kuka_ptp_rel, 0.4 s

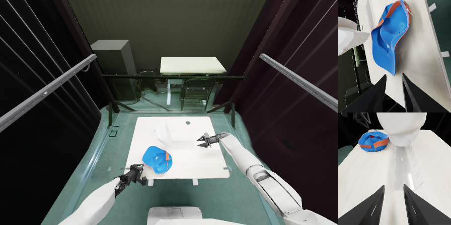R joints -24 -24 27 43 -6 26 77, 577 -194 74, 0 89 -46, 100 1 0, 39. L joints -20 48 -26 -99 -50 -4 9, 392 249 71, 63 -44 -64, -61 22 -76, 32. Torso joints -170. Base. Camera 158 59 913, 68 -1 -74, -1 -100 0

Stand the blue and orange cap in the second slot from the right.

R: GRIP(40.5)
L: PTP_REL {A1 0.74, A2 -0.59, A3 -0.57, A4 1.18, A5 -0.69, A6 -0.01, A7 0.40}
L: GRIP(25.2)
